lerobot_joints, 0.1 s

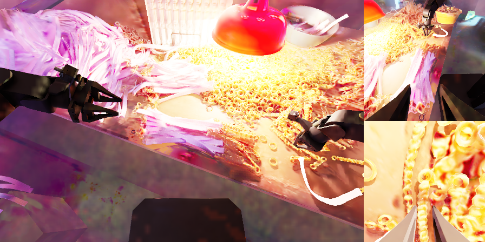R joints -43 64 85 -81 -61 14 43, 448 -408 13, 7 7 -100, 66 -75 0, 22. L joints 32 -55 -42 85 43 -71 0, 471 202 226, 0 -94 -34, -100 0 -1, 41. Torso joints 69. Base. Camera 219 27 578, 50 0 -86, -1 -100 0
{"right_j1.pos": -42.7, "right_j2.pos": 63.9, "right_j3.pos": 85.0, "right_j4.pos": -81.4, "right_j5.pos": -60.6, "right_j6.pos": 14.4, "right_j7.pos": 43.4, "right_grip.pos": 22, "left_j1.pos": 32.4, "left_j2.pos": -54.9, "left_j3.pos": -41.6, "left_j4.pos": 84.9, "left_j5.pos": 42.8, "left_j6.pos": -71.1, "left_j7.pos": -0.3, "left_grip.pos": 41, "t1.pos": 69.3, "forward.pos": 0.0, "left.pos": 0.0, "turn_left.pos": 0.0}

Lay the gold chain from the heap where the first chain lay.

{"right_j1.pos": -42.7, "right_j2.pos": 63.8, "right_j3.pos": 85.0, "right_j4.pos": -81.4, "right_j5.pos": -60.6, "right_j6.pos": 14.4, "right_j7.pos": 43.4, "right_grip.pos": 20, "left_j1.pos": 32.4, "left_j2.pos": -54.9, "left_j3.pos": -41.6, "left_j4.pos": 84.9, "left_j5.pos": 42.8, "left_j6.pos": -71.1, "left_j7.pos": -0.3, "left_grip.pos": 42, "t1.pos": 69.3, "forward.pos": 0.0, "left.pos": 0.0, "turn_left.pos": 0.0}
